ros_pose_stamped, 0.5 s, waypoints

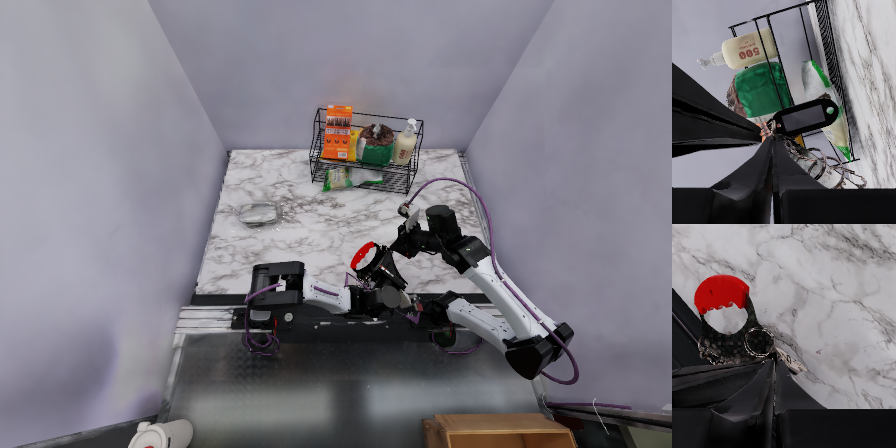R 184 -131 193, 42 67 -61, 70 -67 -25, 2. L 159 -122 167, 81 -56 -19, -4 28 -96, 1. Camera -162 59 956, 49 -1 -87, -1 -100 1
right_pose: {position: {x: 0.1840, y: -0.1307, z: 0.1932}, orientation: {x: -0.846, y: -0.301, z: -0.346, w: 0.270}}
right_gripper: {position: 0.0023}
left_pose: {position: {x: 0.1590, y: -0.1218, z: 0.1671}, orientation: {x: -0.285, y: 0.718, z: -0.530, w: 0.351}}
left_gripper: {position: 0.0014}

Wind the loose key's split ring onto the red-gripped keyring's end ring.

right_pose: {position: {x: 0.1868, y: -0.1352, z: 0.1908}, orientation: {x: -0.893, y: -0.231, z: -0.286, w: 0.260}}
right_gripper: {position: 0.0000}
left_pose: {position: {x: 0.1589, y: -0.1207, z: 0.1662}, orientation: {x: -0.260, y: 0.730, z: -0.543, w: 0.322}}
left_gripper: {position: 0.0000}
